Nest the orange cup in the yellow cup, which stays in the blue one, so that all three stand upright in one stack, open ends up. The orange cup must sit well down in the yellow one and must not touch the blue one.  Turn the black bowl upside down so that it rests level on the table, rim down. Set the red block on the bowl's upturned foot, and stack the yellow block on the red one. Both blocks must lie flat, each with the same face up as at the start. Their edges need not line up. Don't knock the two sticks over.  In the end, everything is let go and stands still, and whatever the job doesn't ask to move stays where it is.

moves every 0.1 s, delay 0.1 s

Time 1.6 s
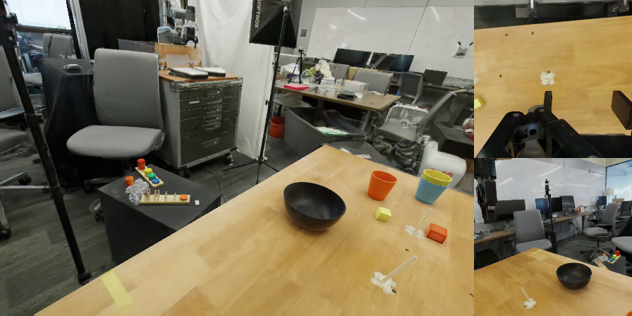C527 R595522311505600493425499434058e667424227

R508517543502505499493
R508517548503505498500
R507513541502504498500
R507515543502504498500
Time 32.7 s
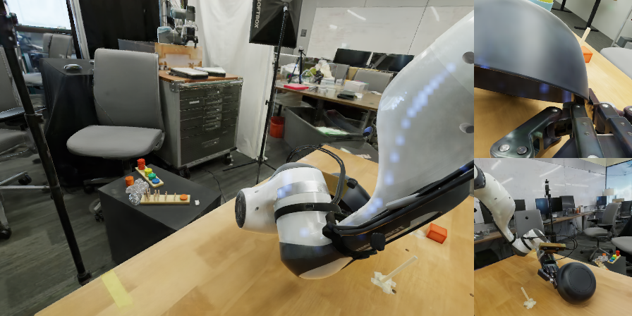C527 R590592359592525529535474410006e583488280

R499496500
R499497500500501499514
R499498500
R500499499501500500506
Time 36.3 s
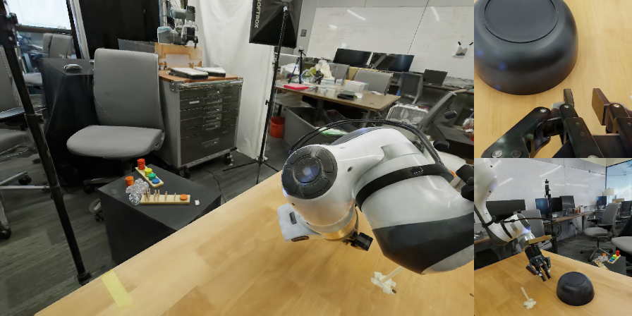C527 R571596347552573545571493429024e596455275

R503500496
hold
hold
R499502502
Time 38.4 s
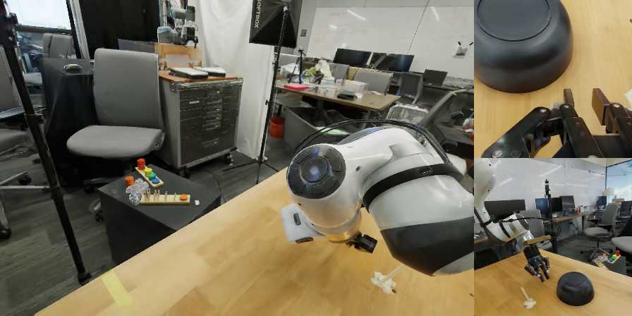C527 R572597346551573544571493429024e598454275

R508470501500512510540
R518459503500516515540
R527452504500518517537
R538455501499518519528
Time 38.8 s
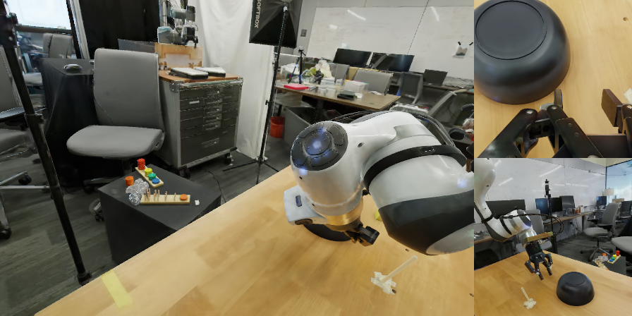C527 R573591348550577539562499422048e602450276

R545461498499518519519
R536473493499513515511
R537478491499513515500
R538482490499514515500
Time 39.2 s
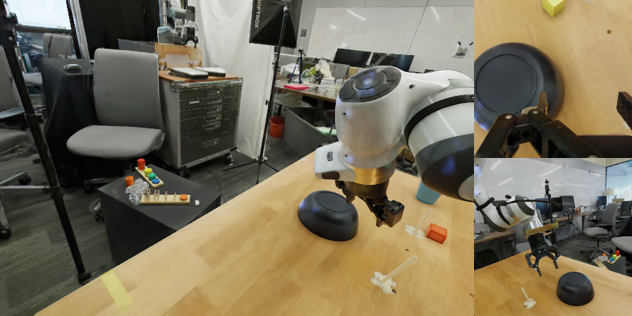C527 R584581352543585531546508412072e614440275

R530486490499511512500
R535486493500512514500
R537485494500514515500
R530488493500511513500
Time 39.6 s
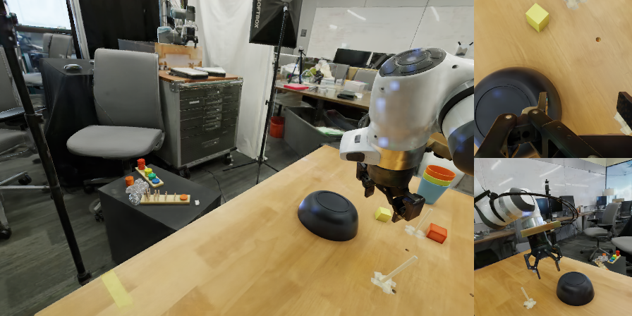C527 R593578354537589525532513406072e622435275

R534488494500512514500
R537488494500513515500
R529490493499510513500
R534490494499511514500
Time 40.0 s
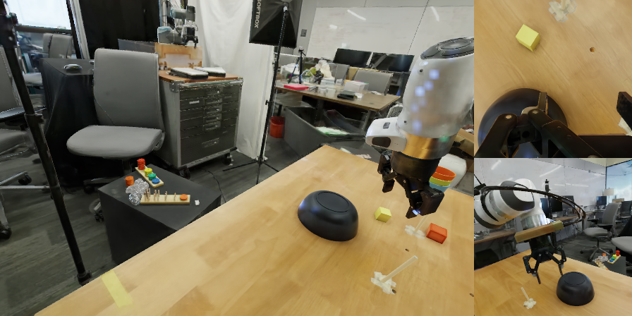C527 R604576356528593521516517403072e629432274

R536491495499512515500
R528492494500508512500
R533493496500509513500
R535494496500511515500
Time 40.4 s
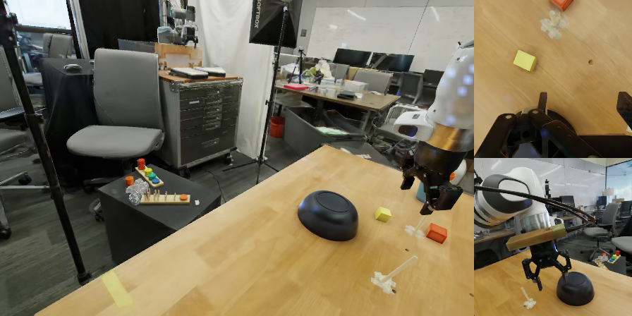C527 R614575358519596518499518402072e636430273

R527494495500508512500
R533495497500509513500
R535495497501511514500
R526496496501507512500
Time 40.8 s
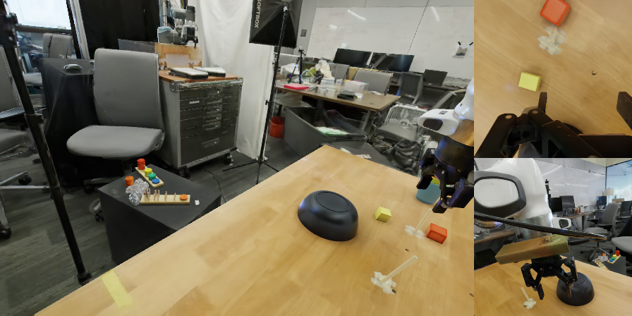C527 R624575360509598515483517403072e641429273

R530497497501508512500
R531498498501510514500
R523497497501507511500
R529499499502508511500
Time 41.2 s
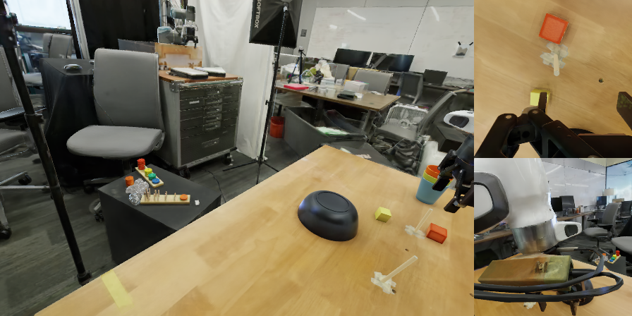C527 R634576361498599515467513406072e645429274

R532502500502510513500
R525502499502508510500
R528505501502508509500
R524508503501507509500
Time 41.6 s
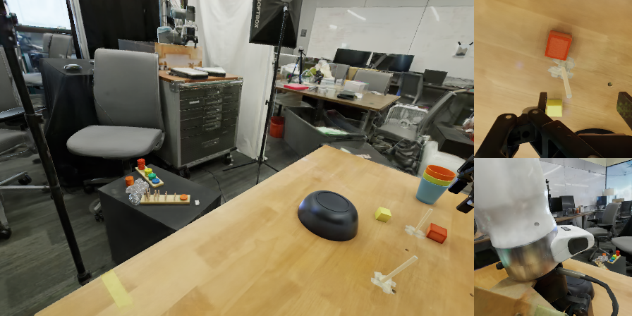C527 R644577362488598517454509412072e649429276

R521510505501507509500
R515508505501504507500
R510510505500503507500
R505511503500502507500
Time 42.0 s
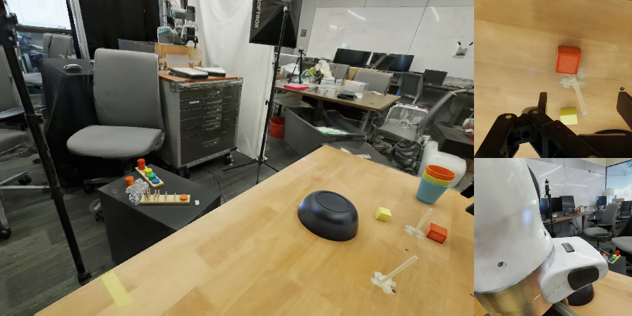C527 R651579363482596520444507418072e652430278

R502511503500502507500
R502510502500501506500
R502509502500500505500
R501508502500500505500
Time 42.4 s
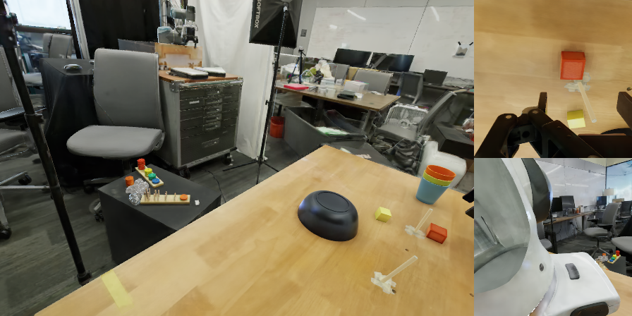C527 R654582364479595521439503421072e654432281

R501507502500500505500
R501507502500500505500
R499505502500499504500
R498503502501498503500
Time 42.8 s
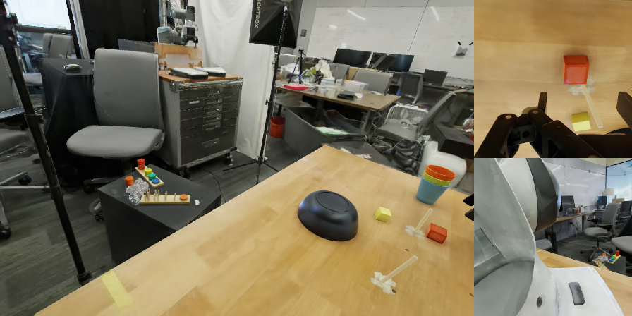C527 R656584364476595521436501424072e655433284

R496501501501497502500
R495500500501496502500
R495499500501496502500
R496499500501496502500
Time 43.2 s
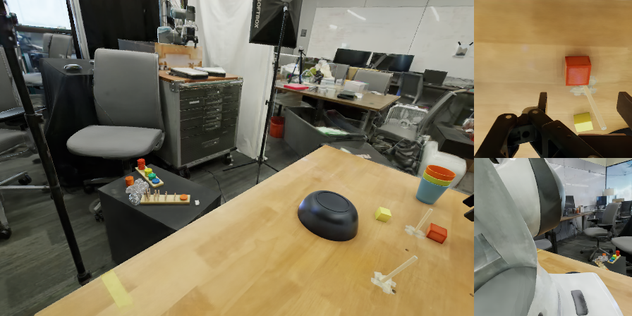C527 R656585364475594522435500424072e656434285

R497499500500497501500
hold
hold
hold
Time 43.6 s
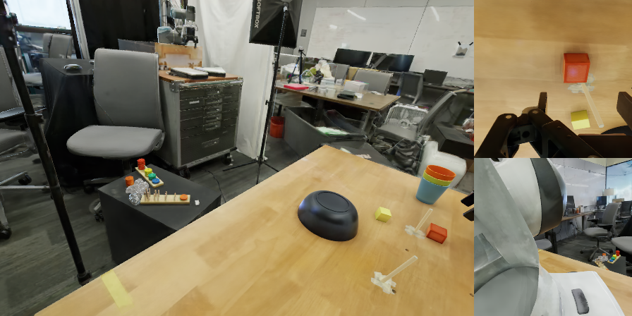C527 R655585365473594521437500422072e656434285

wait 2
R497514502
R493528506500499500500
R491538509
R492543512
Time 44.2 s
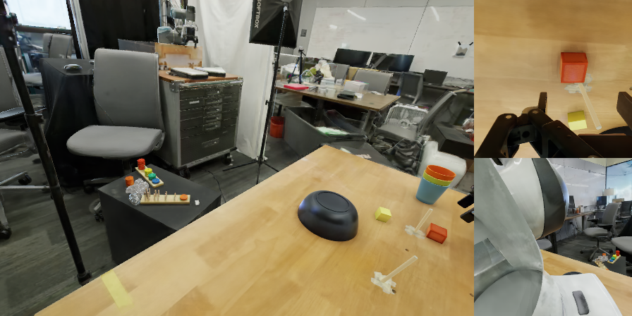C527 R653587365472594520439499421072e657436287

R495543513501500498500
R497538512
R500529511501501497500
R501523509501502497500
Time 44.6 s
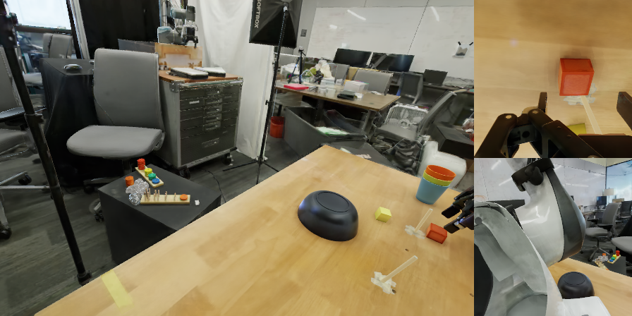C527 R649598367470594519440498420072e658443296

R502518508501502497500
R501515507501502497500
R502513506501502497500
R502513504501502497500
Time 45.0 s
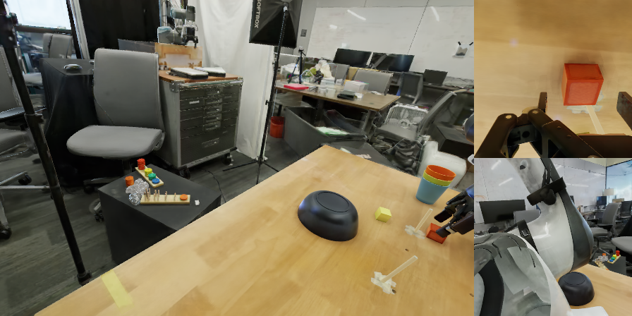C527 R648603368470594519440497420072e659447300

R503512503501502497500
R503511502501502497500
R504508501501502497500
R505505500501502497500
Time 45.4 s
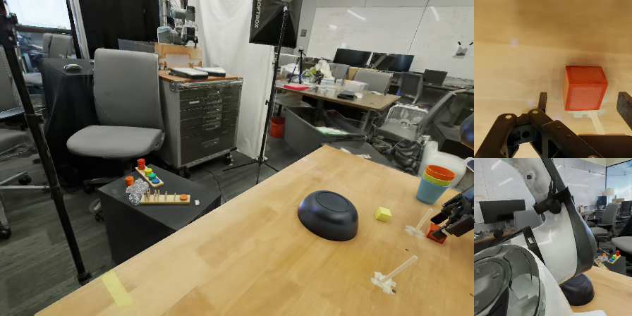C527 R648606369470594519441497420072e659449302

R505504499501502497460
R505504499501502497460
R505503499501502497460
R505503499501502497460
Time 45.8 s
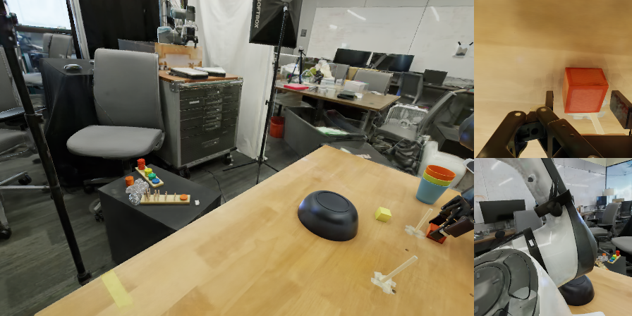C527 R648606369470593519440497420056e659450302

R505503499501502497460
R505503499501502497460
R505503499501502497463
R504503499501502497463
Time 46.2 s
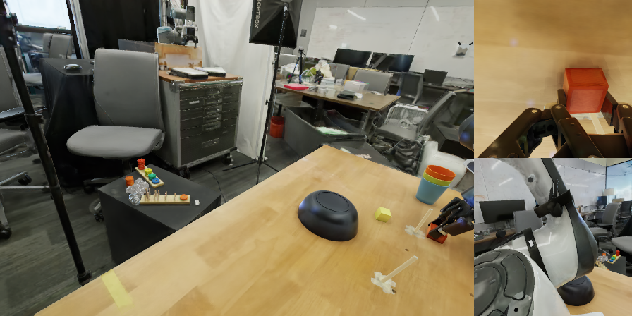C527 R648606369471594520440498420037e660450302

R504503499500501498463
R503503498
R503503498
R503503498
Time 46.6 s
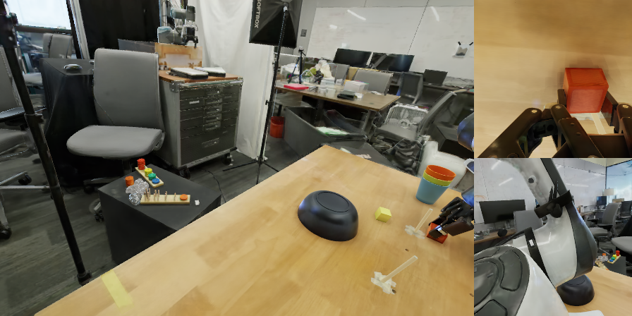C527 R648606369472594521439500421037e659449302

R503491498
R502478498
R501455498499504499490
R497433498499508500490
R486415496499511501490
R482428491499508503490
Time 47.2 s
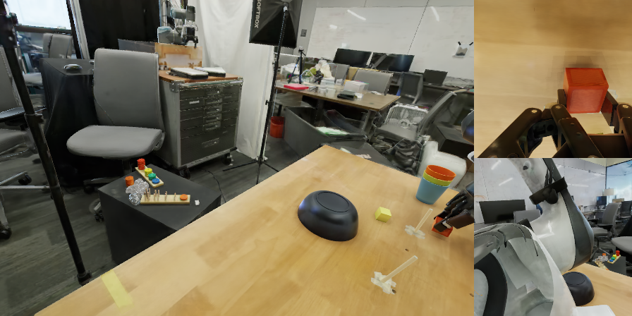C527 R651599372476595523436502424037e657446298

R478426486499508503490
R475427484498509503490
R471423484497511503490
R461420485497513504490
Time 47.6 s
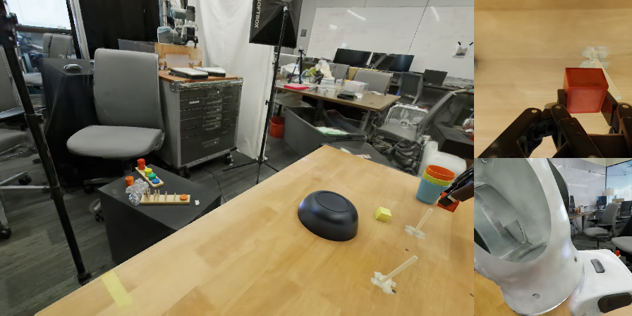C527 R647580374479594526429504430037e652435285

R467439483497510504490
R465441482497510504490
R461446483496511503490
R454443486496512503490
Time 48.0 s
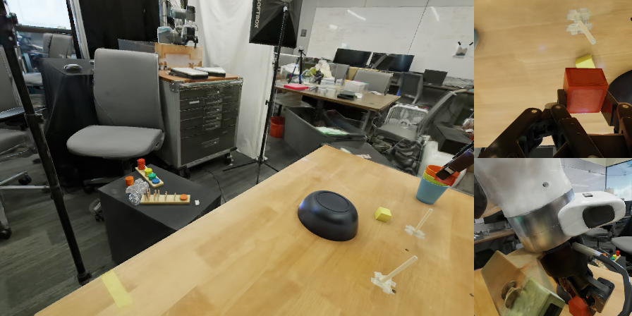C527 R638563375481594529422504437037e649427272

R449449486497512503490
R451457486497511502490
R454465486496510502490
R469477485496508501490
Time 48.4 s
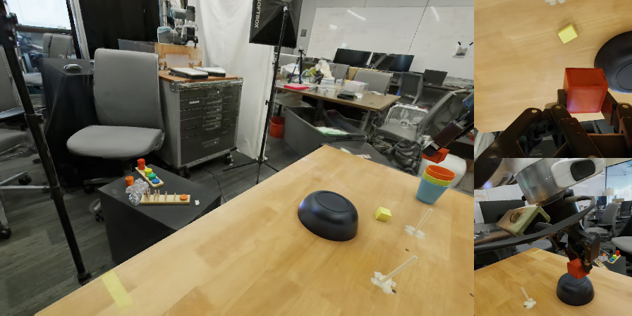C527 R623549377482593532416503445037e649424263

R469482488496508501490
R465485492496508500490
R458485494496509500490
R466488494496507500490
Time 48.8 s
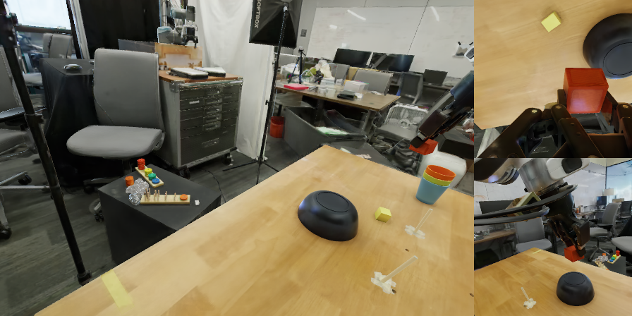C527 R613545376484593533413502451037e648424261

R465494496496508500490
R464501498496509500490
R458506500496510499490
R467506499496508499490
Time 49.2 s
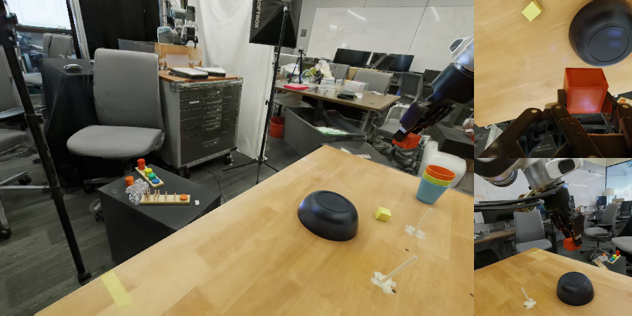C527 R602543376484593534410501457037e646424262

R468512500496508499490
R469518502497509499490
R465522503497510499490
R472518502498508499490
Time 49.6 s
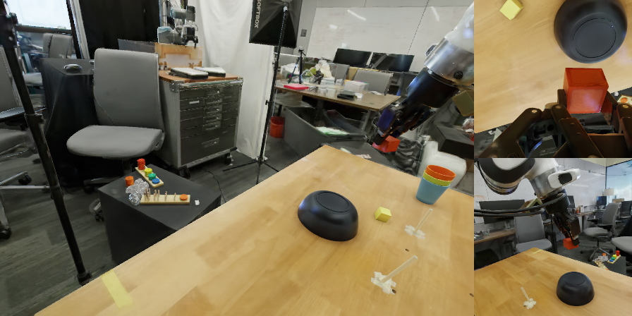C527 R591547376486593533407500463037e643426267

R475523504499508499490
R478528505500509499490
R478534506500510498490
R483526505500508498490
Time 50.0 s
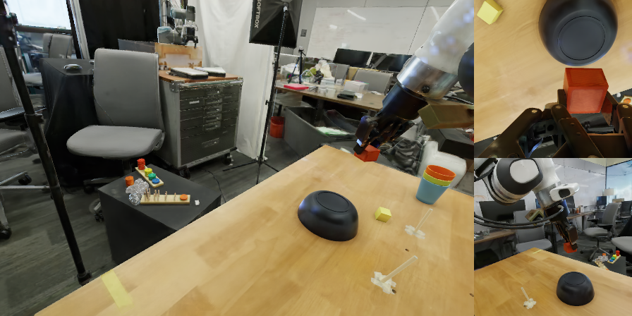C527 R583555377488594532405499468037e639430274

R486530505500508499490
R489532506500509499490
R490535506500510498490
R492529505501508498490
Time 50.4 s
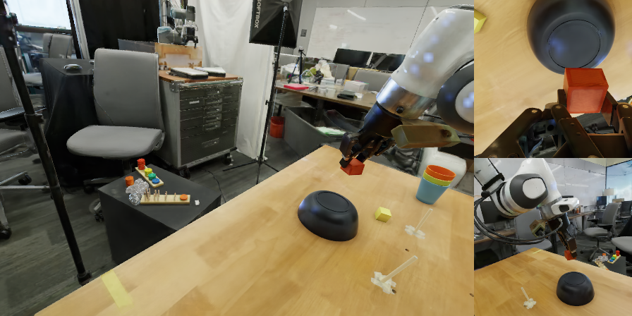C527 R578565377490594532403499475037e633435281

R493526504501507498490
R497522504501507499490
R499519504501507499490
R500515504501506498490
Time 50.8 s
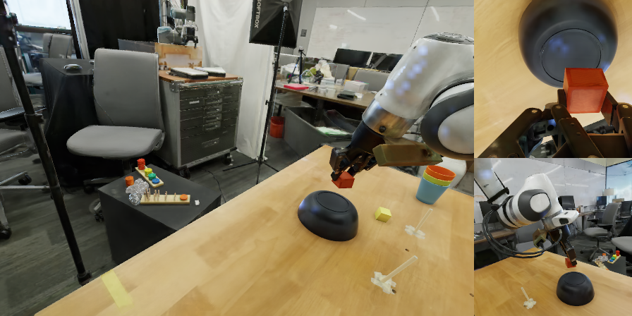C527 R576575377492594532402499480037e628440286

R501512504501505498490
R500508503501505498490
R500506503501504498490
R501505502502504498490
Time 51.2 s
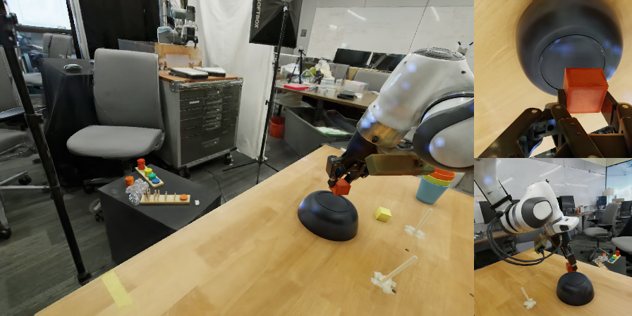C527 R575580378493594532401499483037e625443288

R501505502502504498490
R501505502501504499490
R501503502501504499490
R501499502501503499490
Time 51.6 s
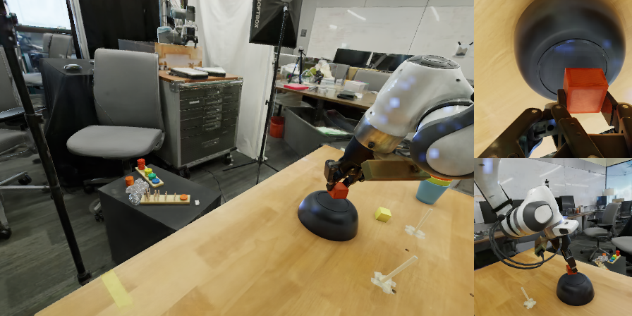C527 R575583378494594533401499485037e623444289

R502497502501503498490
R502495501501502498490
R502495501501502498490
R502495501501502498490
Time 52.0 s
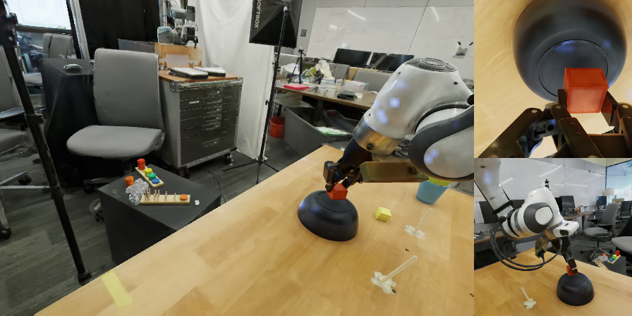C527 R575584378494594533401499485037e622445289

R502495500
R502496499
R502497499
R503498498
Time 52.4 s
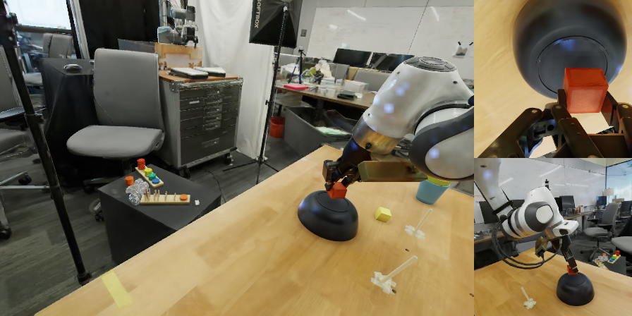C527 R575583379495594534401499486037e621445289

R503498498
R503498498
R502497498
R501498499
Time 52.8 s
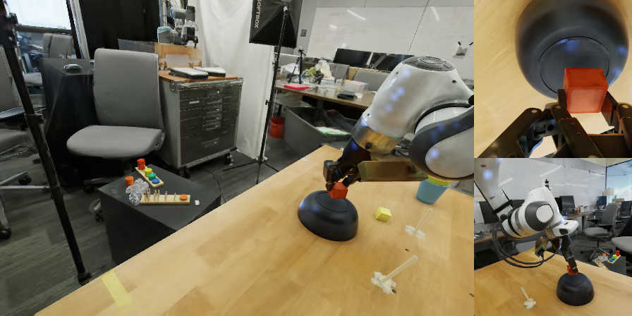C527 R575583379496594534401500487037e621445289

R500499498
R500500498
R500500498
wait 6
R500505504
R500508509
R500511513
R499512513
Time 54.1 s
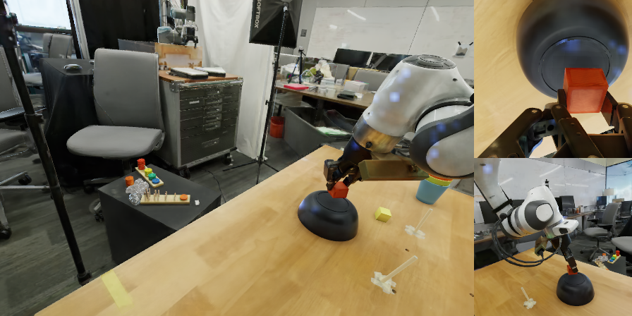C527 R576583379496594534401501487037e621445288

R498515513
R496517512
R495518511
R495517511
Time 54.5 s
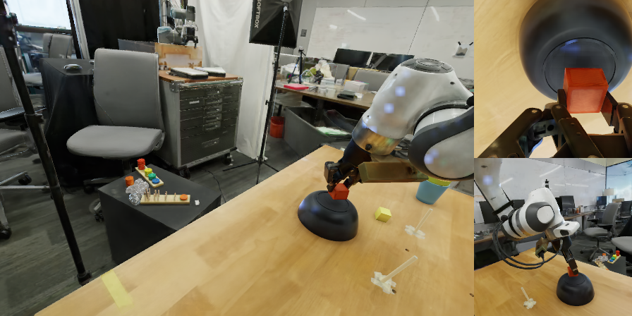C527 R577585379497594533401501488037e621446289

R495516512
R494516512
R494513512
R494511512
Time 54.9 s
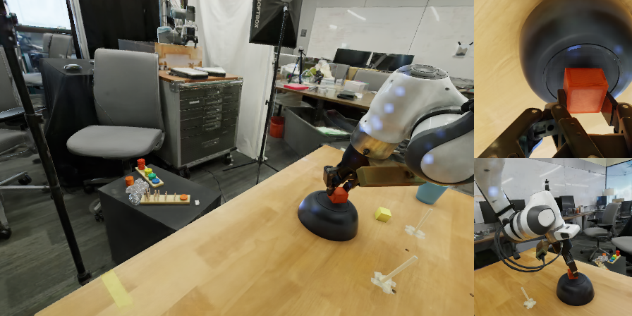C527 R577587379498595532401502487037e620447291

R494509512502500502522
R493509512502500503522
R493508512502500503522
R495508511502500502516
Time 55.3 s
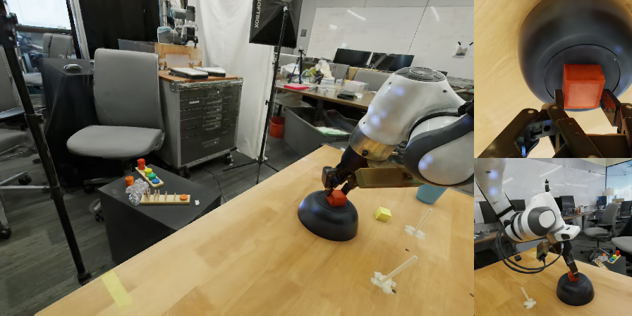C527 R576588379498595532401502487047e620448291

R496507509501500502507
R497506509
R497505507
R498504505
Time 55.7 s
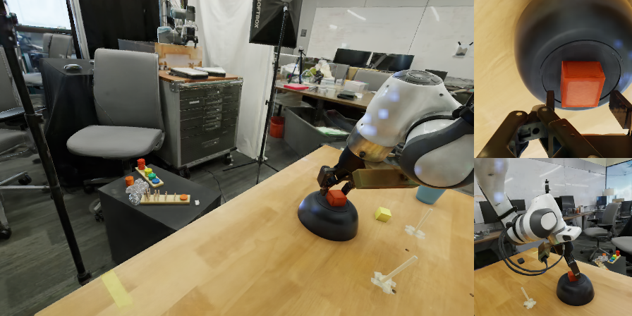C527 R576589381497594533401501487058e619449292

R499502502
hold
hold
R500498499
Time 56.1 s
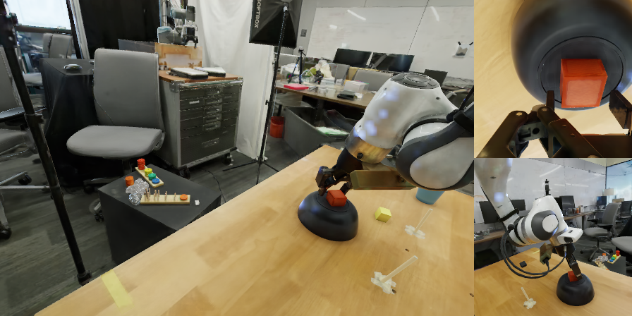C527 R575591382496594534401500488058e619451293

R500498498
R500498498
R500499498
R500498498
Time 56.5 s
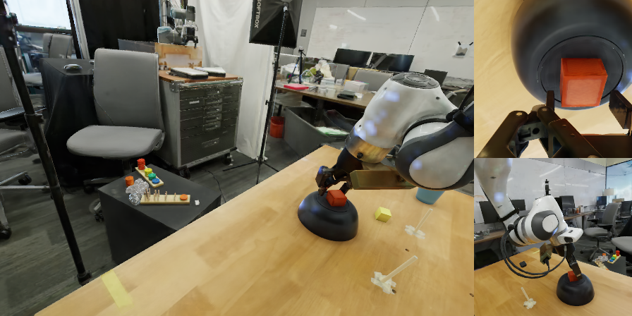C527 R575591382496594534401500487058e619451293

R500498498
R500498498
R501498499
R501498499
R501498499
R501499499
R501499498
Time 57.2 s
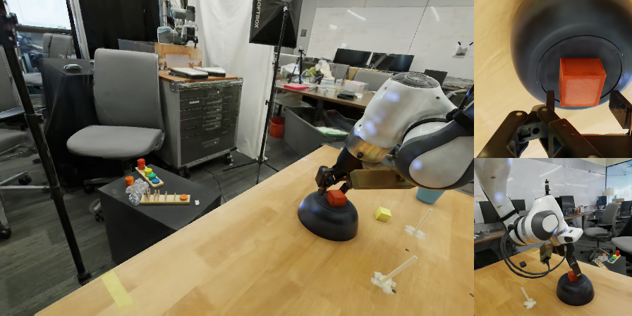C527 R575590382496594534401500487058e619450293

R501500498
R501500498
R501500498
R501500498
R502483498
R501465498
R510460498498493498510
R520460498496486496510
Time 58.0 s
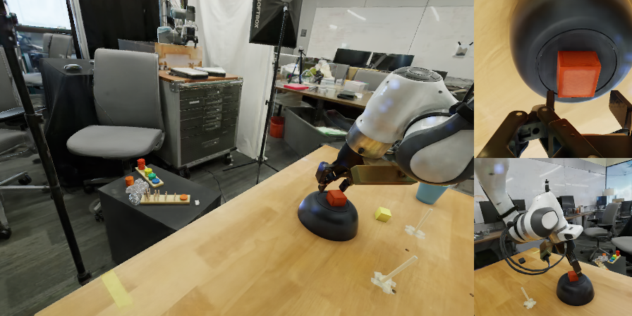C527 R574586383495594534401500486059e621448292

R533472498494480495508
R541484499493478494500
R544495500492477494500
R542501499492477494500
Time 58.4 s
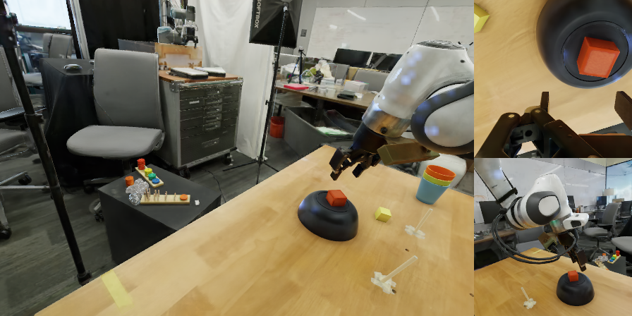C527 R583577383493596528406503467068e632442291

R539504499492476494500
R537505500493476495500
R536506501493476495500
R537506502493476495500
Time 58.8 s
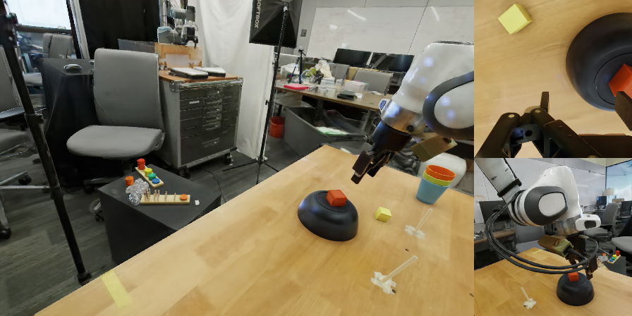C527 R596578383493598519417505444068e642441293

R537508503492476495500
R536508505492477495500
R523507507495484497500
R519508509495486497500
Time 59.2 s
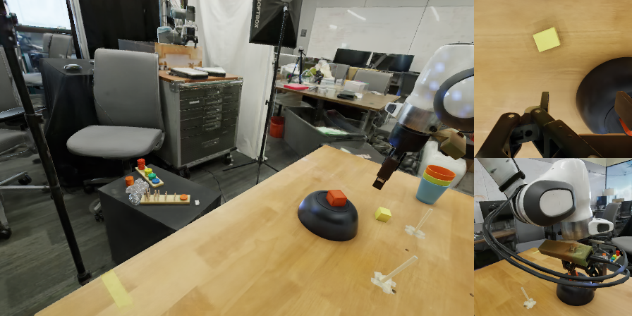C527 R608579382495599510433504425068e649441294

R516510509495486498500
R516511510495487498500
R512510512497491498500
R511511512497492498500
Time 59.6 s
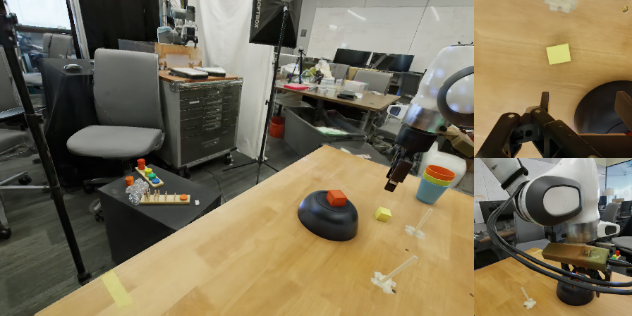C527 R614580382497600505445503416068e651441295

R509511512497493498500
R509511512498493498500
R510510512498494498500
R510510512498494498500
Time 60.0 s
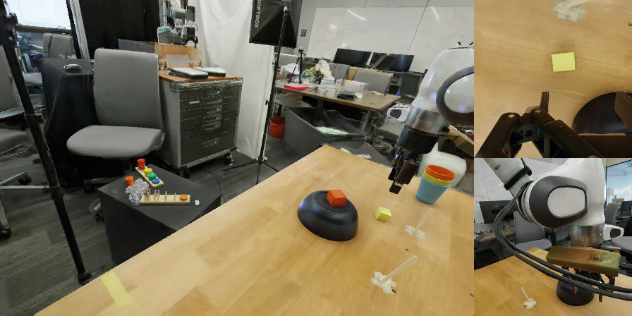C527 R617581382498600502452501412068e652443296

R511510512498494498500
R511510512498494498500
R508509512499496498500
R505508512
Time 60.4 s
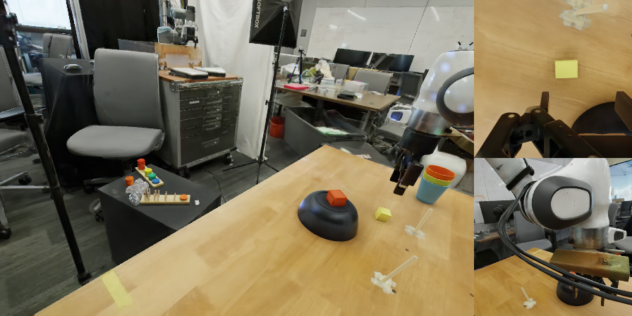C527 R619582382499600500458499409068e654443297

R503507512
R502507511
R502506511
R502506510
